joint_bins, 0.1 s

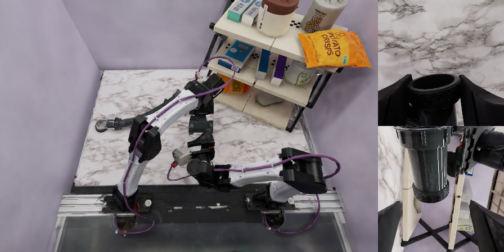R joints 79 88 40 22 70 -67, 223 -36 181, 98 12 -17, 16 5 99, 86. L joints -45 126 123 -63 -20 -41, 377 -19 144, 50 -1 -86, -1 -100 1, 54. Camera -156 39 940, 50 0 -87, -1 -100 0

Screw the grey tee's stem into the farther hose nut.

128 127 129 127 128 128 255 128 128 128 127 128 128 36
